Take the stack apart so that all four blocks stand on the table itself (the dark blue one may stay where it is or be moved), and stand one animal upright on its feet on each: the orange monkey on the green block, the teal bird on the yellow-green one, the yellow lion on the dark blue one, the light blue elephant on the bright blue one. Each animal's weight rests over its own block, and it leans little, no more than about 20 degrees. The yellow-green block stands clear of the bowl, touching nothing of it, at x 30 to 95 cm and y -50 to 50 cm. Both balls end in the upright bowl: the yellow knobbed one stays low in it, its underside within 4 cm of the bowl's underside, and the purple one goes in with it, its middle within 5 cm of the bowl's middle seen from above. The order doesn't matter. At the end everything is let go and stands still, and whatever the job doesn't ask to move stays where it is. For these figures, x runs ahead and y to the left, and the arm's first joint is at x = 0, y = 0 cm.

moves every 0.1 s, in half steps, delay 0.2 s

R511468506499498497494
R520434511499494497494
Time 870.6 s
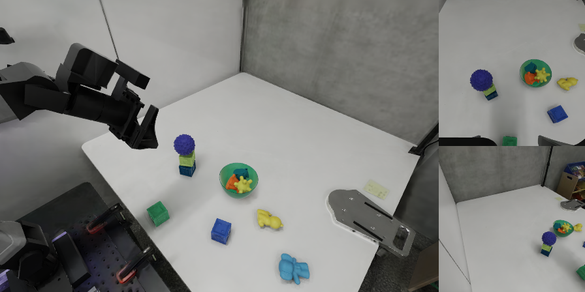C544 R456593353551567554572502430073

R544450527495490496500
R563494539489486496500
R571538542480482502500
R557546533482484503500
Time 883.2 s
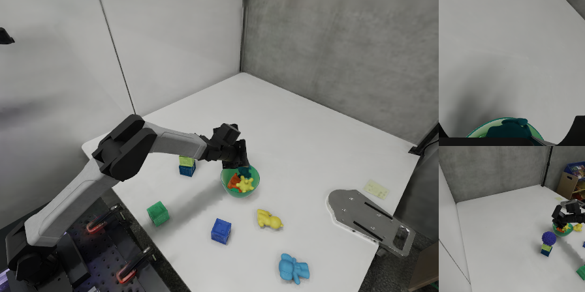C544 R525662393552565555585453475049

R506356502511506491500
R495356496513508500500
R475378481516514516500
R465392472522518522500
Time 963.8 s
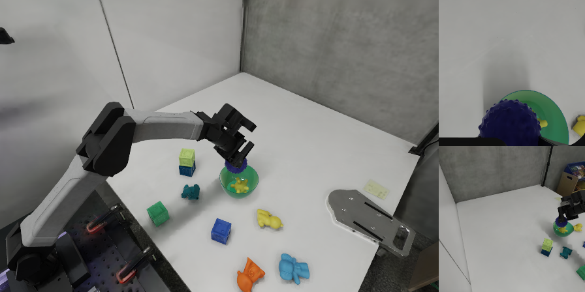C544 R515650386550577539561500421067

R479556487492500510500
R481554487492500510500
R481554487492500510500
R481550487492500510500
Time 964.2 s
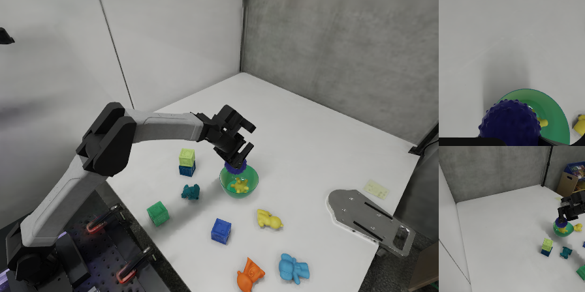C544 R515650386550577539561500421067

R481550487492500510500
R481550487492500510500
R482546490493500508500
R488540492494500506500
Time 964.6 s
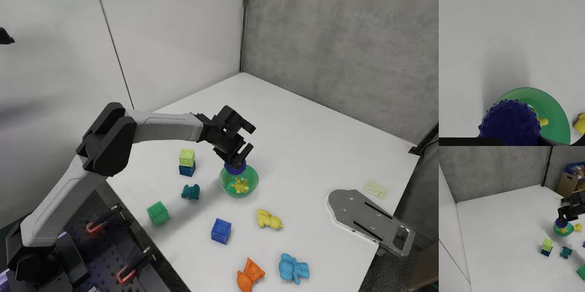C544 R515651385549578539561500421067

R491532495496498505500
R494524498
R496514499
R500504500
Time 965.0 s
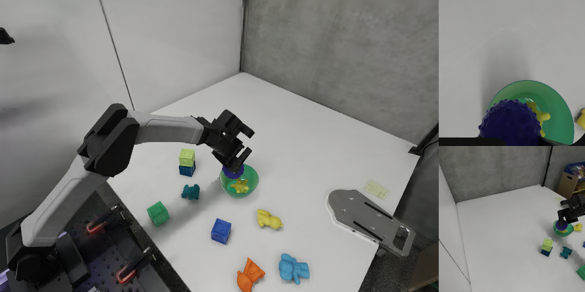C544 R513655384547580537561500421067

hold
hold
R500498500500500500514
R500498500500500500507
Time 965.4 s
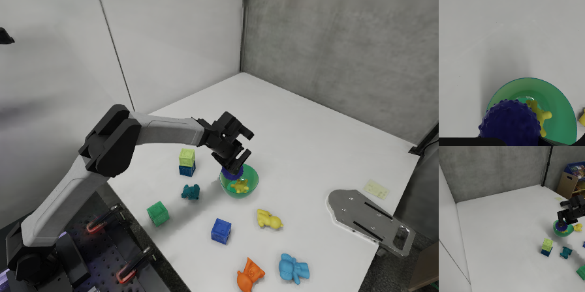C544 R513656384547581537561501421067

hold
hold
hold
hold
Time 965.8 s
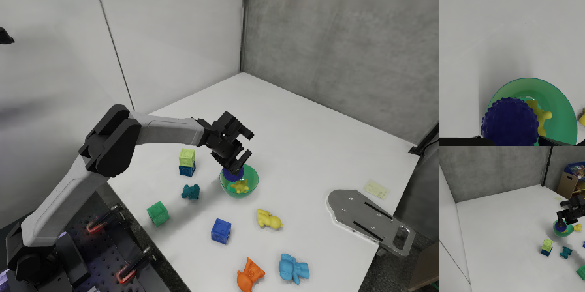C544 R513656384546581537561501421074

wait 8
R492480493
R483460488497500501500
R478438484
R481404487
R474384508504490493500
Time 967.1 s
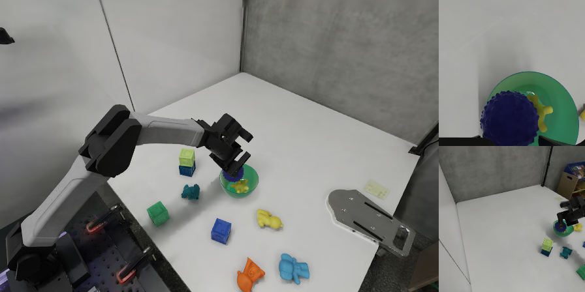C544 R510658382543583534561501421074

R458382524504482493500
R446404543500468494500
R431428564499458496500
R447444559499464496500
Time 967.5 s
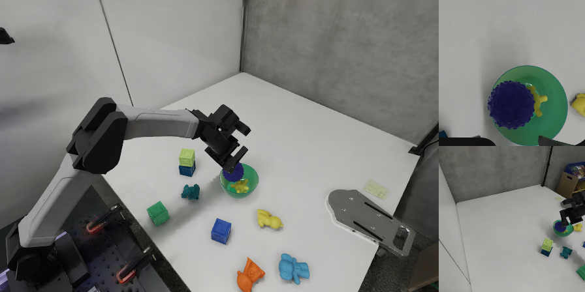C544 R505647381540585535565500424074

R450448557499464496500
R450450555499462496500
R463458543499468496500
R448466548499464497500
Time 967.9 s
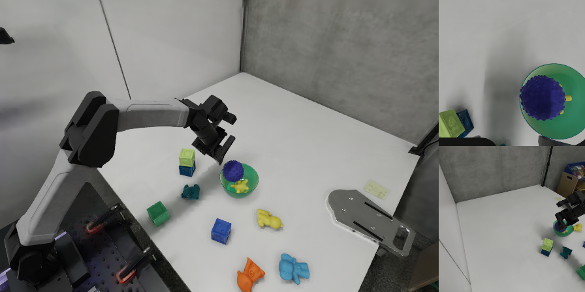C544 R495646387531588537577500436074

R440472550496458499500
R451476541498466499500
R445480545498462499500
R438486541496460501500
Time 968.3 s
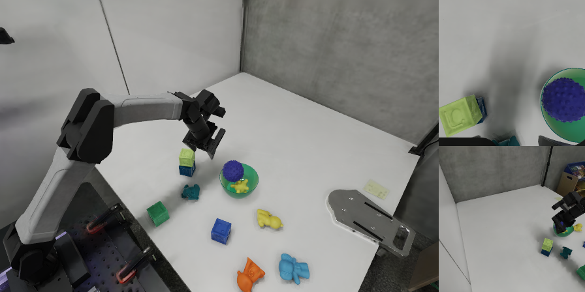C544 R486645392522590538587499451074

R450488536496466501500
R451496535496468501500
R456502532496470501500
R457508524493472502500
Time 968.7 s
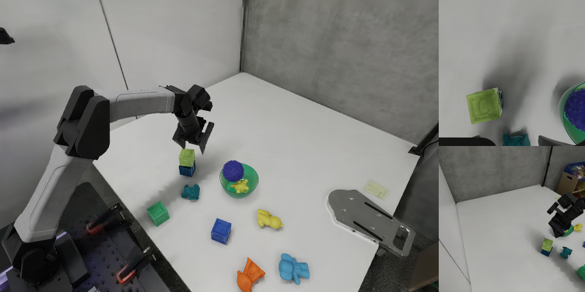C544 R477644396513592537595500467074

R468508521496478501500
R478510522498484499500
R487510519501490498500
R492512518501492498500
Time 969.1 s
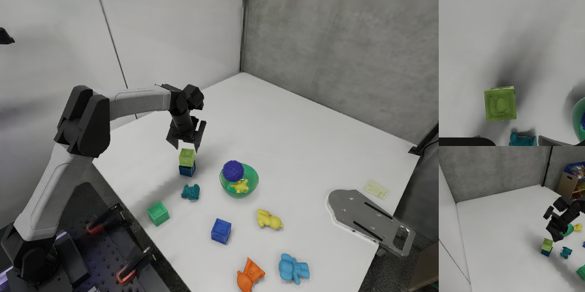C544 R470646398507593535598501480074

R492514518500492500500
R492516518500492500500
R491516520501492498500
R491510522503494499500
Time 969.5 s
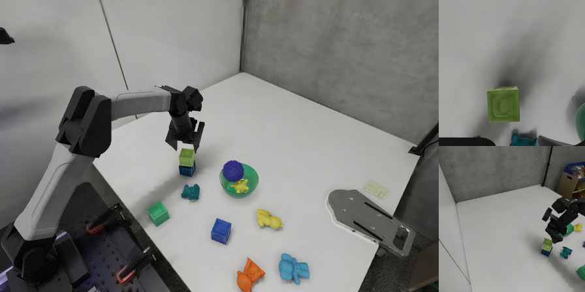C544 R469649398505594534598501482074

R493502523503494497500
R494502519
R496500518
R499500516
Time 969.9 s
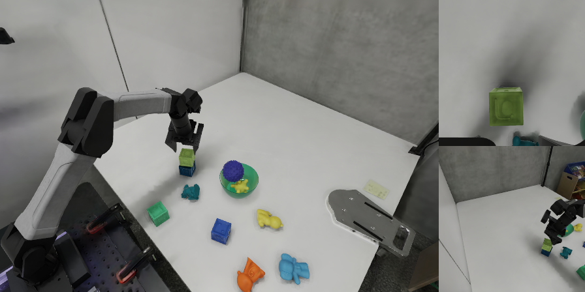C544 R468651399504594533599501484074

R497500516
R497500516
R498496514
R501494511
R504494508
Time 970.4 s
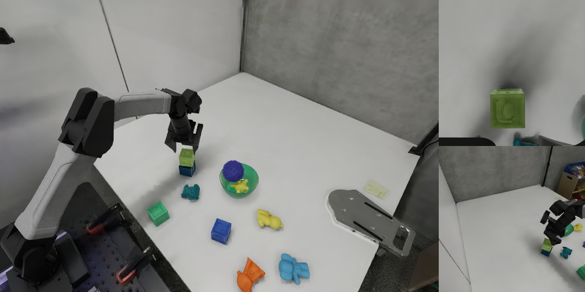C544 R468652399504594533599501485074

R503496503
hold
hold
hold
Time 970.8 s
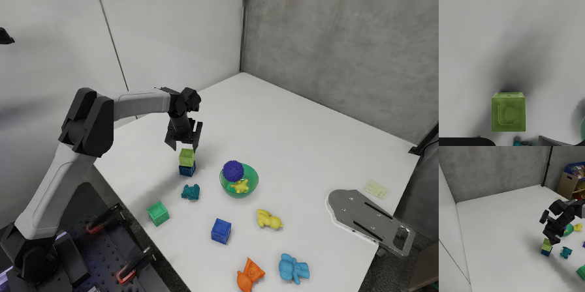C544 R468651401505594534599500486074

R500520506
R501540515499502502500
R498554518
R494556517
R494536513
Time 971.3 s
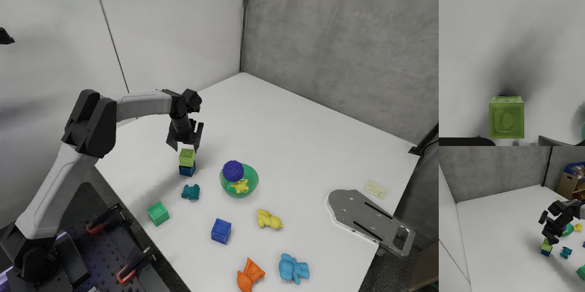C544 R469654403505594535599500486074

R496522511
R500514513
R502516513
R499518508
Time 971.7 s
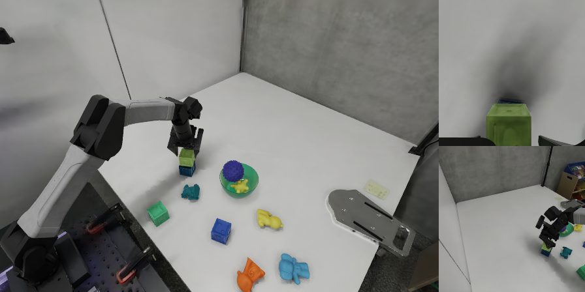C544 R468662404504594534599501486074

R496520505
R496518505
R498514508
R499514508
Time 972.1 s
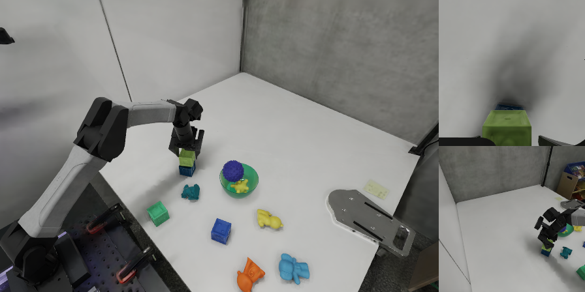C544 R469665406504594534599501486074

R498510506
R499506504
hold
hold
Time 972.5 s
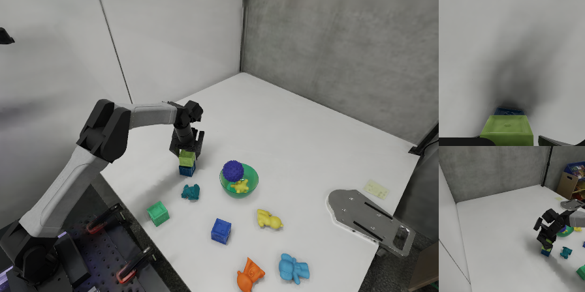C544 R469667407504594534599501486074

hold
hold
hold
R498502499500500500495
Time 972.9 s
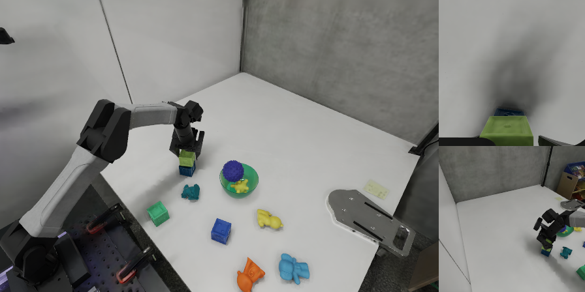C544 R469667407504594534599501486074

R500502500501500498495
R501502498500500500489
R498502493498500499489
R496502492497500501489
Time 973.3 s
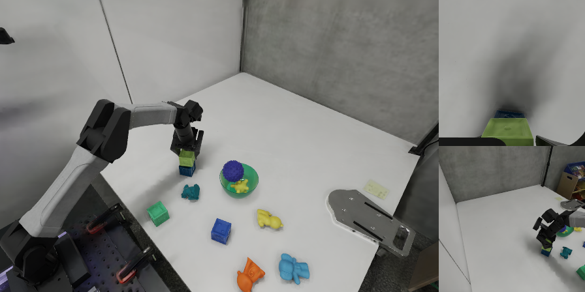C544 R469667408505593535599501485065

R496504492497500501489
R498502493497500501489
R499502491497500501489
R498502493498500499489
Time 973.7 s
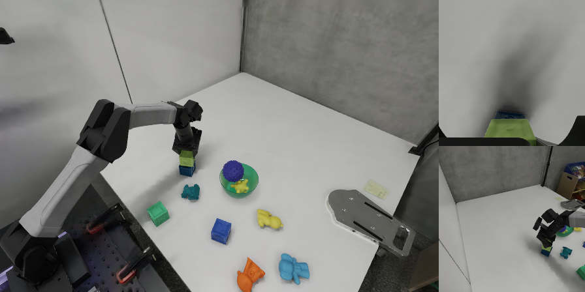C544 R469667408504593536599501485050

R498502493498500499489
R498502493497500501489
R498502493497500501495
R500500494497500501495
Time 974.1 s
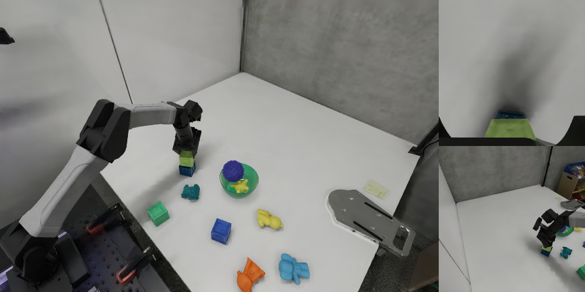C544 R468667408504593536599501486046

R500500494497500501495
R500500494498500499505
hold
R500500494
R499500496
R499500496
R499500496
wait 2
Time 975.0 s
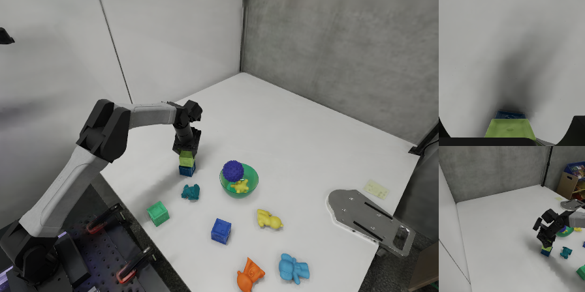C544 R468667408504593535599501486047

hold
hold
R505452504505500497500
R508402509508500494500
R503390516511500493500
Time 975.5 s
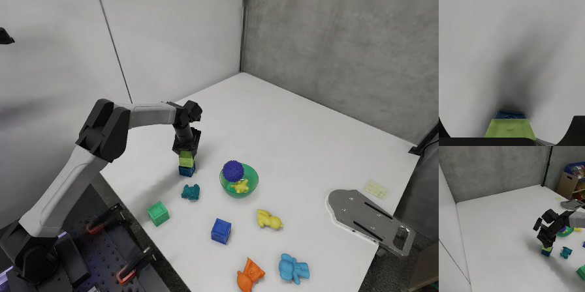C544 R468667407504594535599501486047

R510382535518502489500
R493398553519504487500
R473422558516504490500
R448450569518506491500
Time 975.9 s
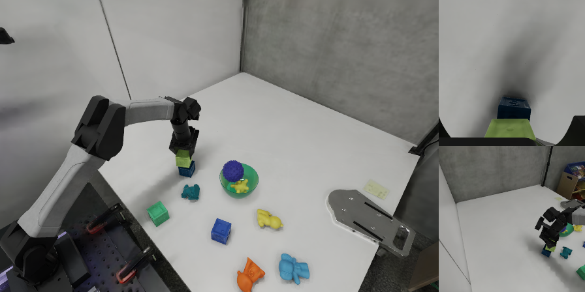C544 R466661403503596529599502485047

R436466574519506494500
R432476568518510495500
R454472552516510497500
R457474549516512497500
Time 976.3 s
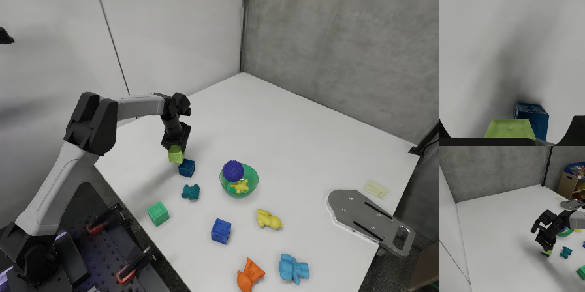C544 R455662409505596528599499484047

R455476555518512495500
R442482557518512495500
R447476554518508497500
R443478553520508498500
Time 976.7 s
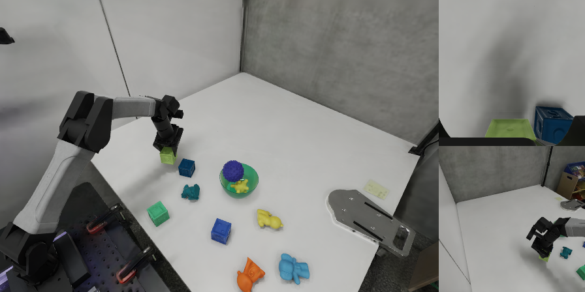C544 R448666410507596527598499480047

R443482553520510498500
R442486548520512498500
R452494545517510499500
R468498540515508501500
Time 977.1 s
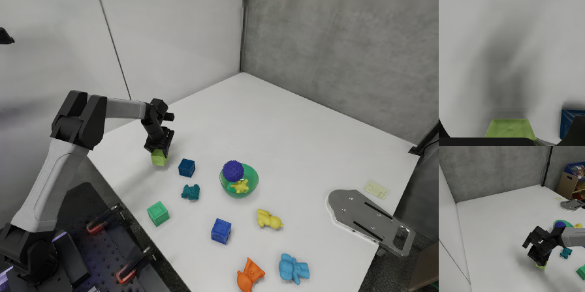C544 R437672412508596527597498478047

R486500537515506501500
R493506534513506500500
R491514527510504501500
R489518526508502502500
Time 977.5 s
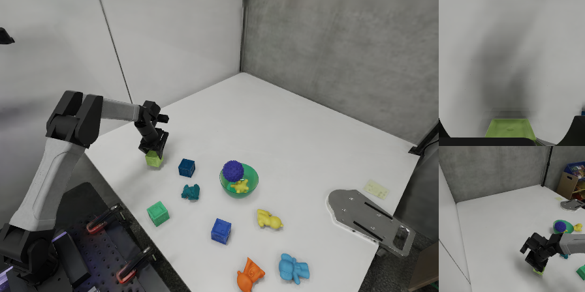C544 R432674414509595529597498475047

R488520523505500504500
R488522525508500502500
R490522530510500503500
R491518535510500503500
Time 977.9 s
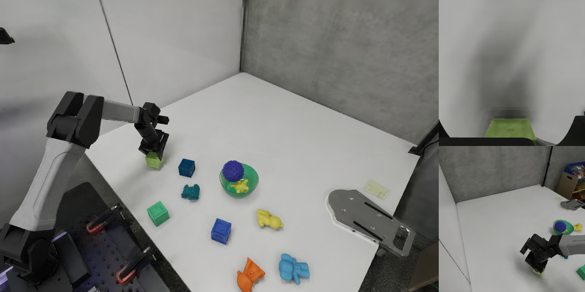C544 R431677414510595529596498474048

R491520533510500503500
R493514534510500503500
R494504538512498502500
R494502538512498502500
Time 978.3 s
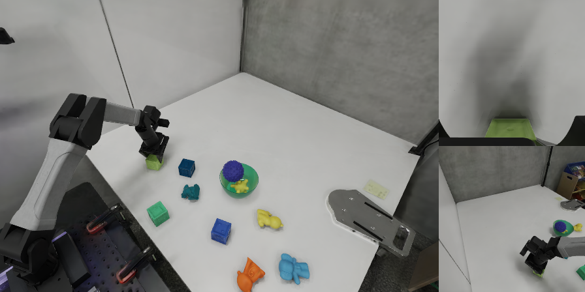C544 R431680413509596528596498473048

R494502538512498502500
R494502538512498502526
R494502538512498502526
R493502535512498502516
R493498529510500503500
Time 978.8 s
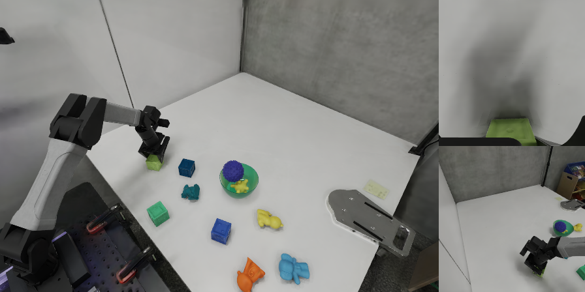C544 R431680414510595529596498473066

R494492523508500502500
R498490518506500502500
R498494512
R499500504
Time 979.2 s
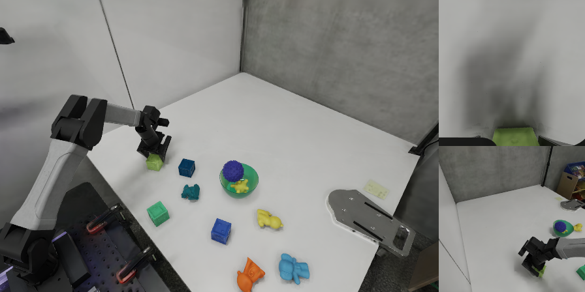C544 R431681417510594532596499473074

R498504499
R499504497
hold
hold
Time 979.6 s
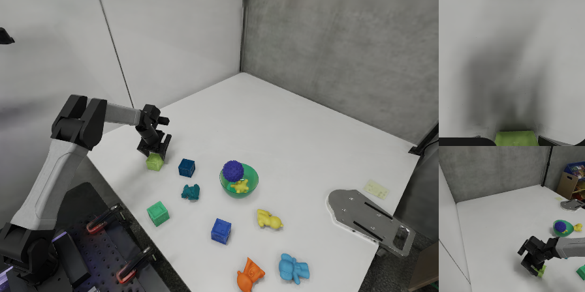C544 R430680418509594533596500473074

hold
R507454511504500499500
R514410521511500497500
R521378526514500496500
R529348528518500495500
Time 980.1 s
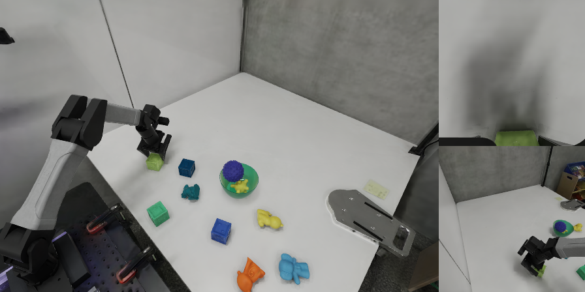C544 R430680418509594532596500473074

R529360533521500494500
R522382511515506492500
R512412475502512492500
R504444436497526491500
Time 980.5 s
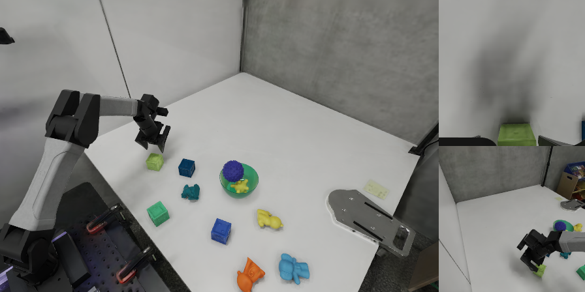C544 R431666422509592537596501474074

R497466413496536486500
R499478405497542482495
R497482405498542480495
R498478415500540481500
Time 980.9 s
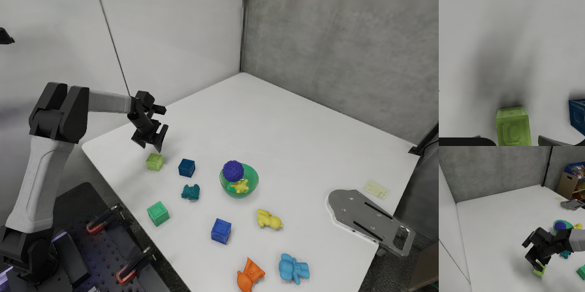C544 R430663412515593533593498464072

R504480417502540480500
R509482415506544477500
R511482426505538478500
R515486427506540477500
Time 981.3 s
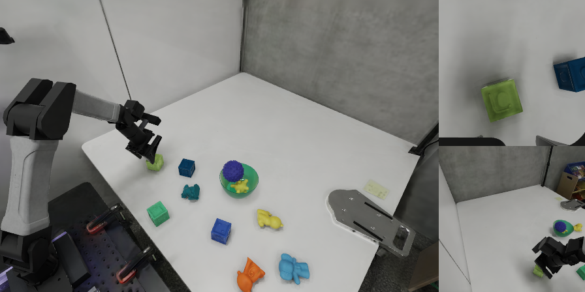C544 R428665399528592527585490448068

R520490431511544474500
R527492429512548470500
R530494434512550468500
R535506438509550467500
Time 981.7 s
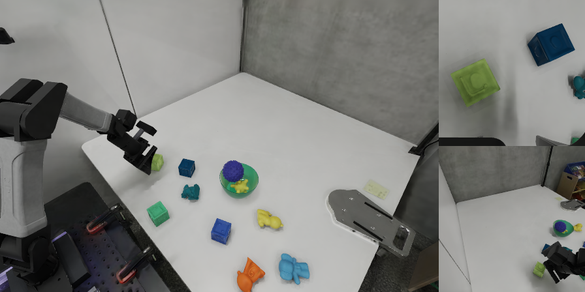C544 R428668388541588522572483433068

R537518438507548466500
R541514452511546466500
R542516455512546464500
R543514459512544464500
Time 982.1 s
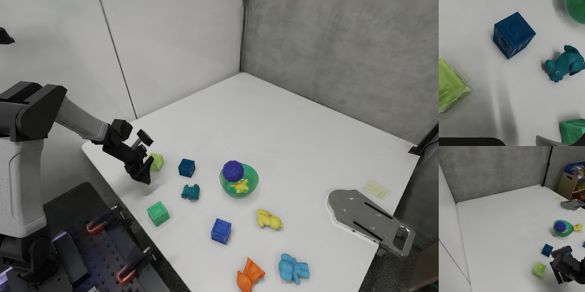C544 R432671381557580516553479418068

R545512466514544463500
R547506479519542462500
R547500490523540461500
R546496494526538460500
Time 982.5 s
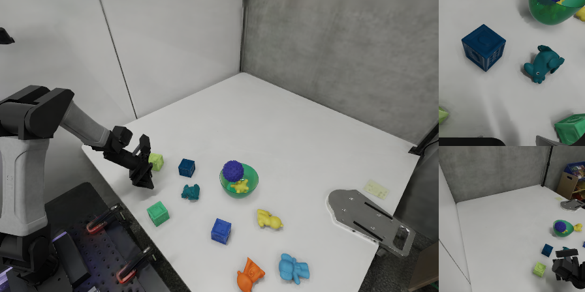C544 R437674379572569508531479407068

R545492498526536458500
R545490498529534457500
R545488498529534457500
R547488492529530457500
